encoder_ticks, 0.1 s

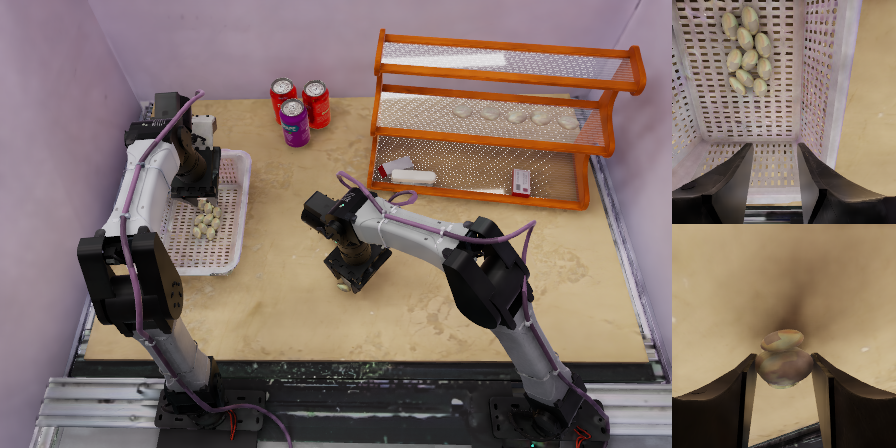R joints 53 130 106 -66 9 93, 257 53 30, 12 -10 -99, -65 -76 0, 42. L joints 6 101 91 -60 2 5, 373 342 154, 34 1 -94, 1 -100 0, 36. Camera -158 29 963, 51 5 -86, 3 -100 -4
2648,3528,3259,1293,2156,3109,42,2116,3196,3087,1365,2067,2106,36

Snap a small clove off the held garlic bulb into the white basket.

2578,3301,3011,1528,2073,3133,0,2003,2927,2745,1712,2091,2022,36
